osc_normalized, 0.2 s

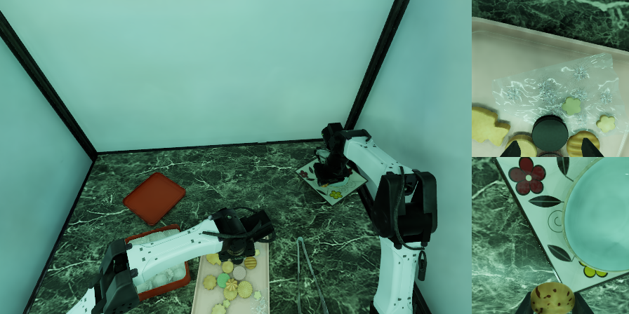R 450 -383 93, 14 1 -99, 9 -100 1, 33. L 244 -56 56, 24 0 -97, 11 -99 3, 54. Camera -50 -66 813, 67 -1 -74, -5 -100 -3

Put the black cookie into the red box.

[0.135, -0.095, -0.028, 0.005, -0.021, -0.008, 0.41, 0.002, -0.002, 0.002, 0.000, -0.004, -0.006, -0.15]
